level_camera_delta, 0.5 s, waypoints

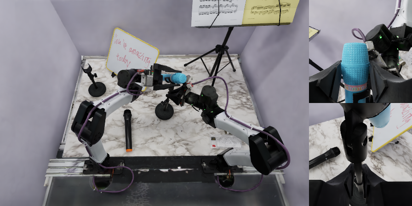R 67 727 469, -88 3 48, 48 -1 88, 12. L 88 570 441, 92 -26 -29, -7 62 -78, 45. Camera 949, -1 87 50, 100 1 0

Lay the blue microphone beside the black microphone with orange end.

R507530501492504494488 L501478477507503494455
